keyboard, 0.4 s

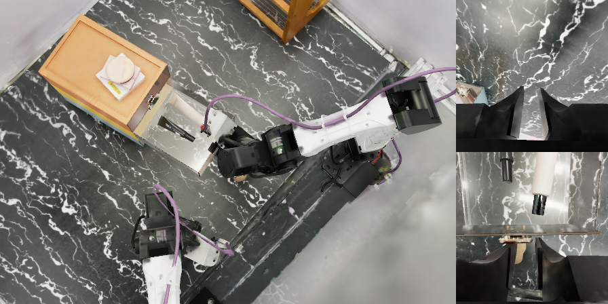R 0 1162 254, -55 73 40, 53 -5 84, 28. L -139 1174 72, 11 98 14, -31 16 -94, 22. Camera 1264, 0 98 20, 100 0 0

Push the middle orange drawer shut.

R> a40 r1 w24 i2 j4 x1 L> x1
